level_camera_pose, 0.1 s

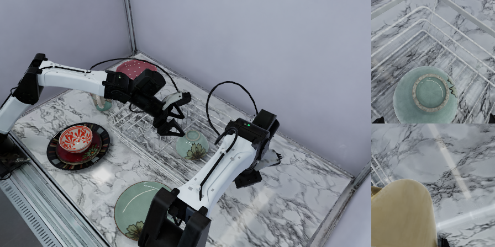R 145 680 439, 5 96 28, 28 25 -93, 6. L -15 718 662, 76 64 -9, 2 -15 -99, 93. Camera 865, 0 73 68, 100 0 0
R536670360505596528528525407006 L496680416576564491502485401093

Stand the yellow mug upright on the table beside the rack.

R535680356500600508529508405000 L499685415575567498500497400093
